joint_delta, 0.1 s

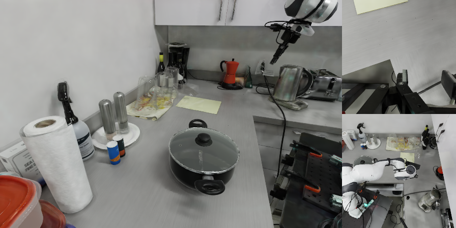R joints -52 4 1 -121 19 136 117, 417 -447 314, 31 -2 -95, 0 -100 2, 52. Camera 255 647 491, 56 -68 -47, -77 -64 1

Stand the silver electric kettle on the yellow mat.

R392562513548586542480501
